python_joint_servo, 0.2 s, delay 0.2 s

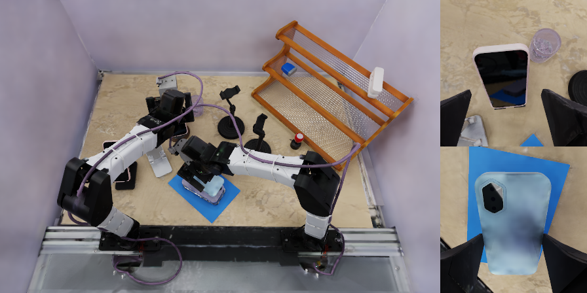R joints 62 106 80 -36 3 3, 201 70 89, 26 40 -88, 85 -52 1, 75. L joints -27 88 64 -13 -29 -23, 411 174 172, 83 11 -54, 16 -99 3, 89. Camera -152 11 957, 48 -1 -88, 0 -100 1
right.servo_j([1.089, 1.853, 1.404, -0.624, 0.058, 0.046])
right.gripper.move(0.075)
left.servo_j([-0.474, 1.541, 1.123, -0.234, -0.504, -0.401])
left.gripper.move(0.089)

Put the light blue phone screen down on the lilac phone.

right.servo_j([1.079, 1.866, 1.379, -0.640, 0.040, 0.045])
right.gripper.move(0.062)
left.servo_j([-0.463, 1.548, 1.154, -0.235, -0.524, -0.424])
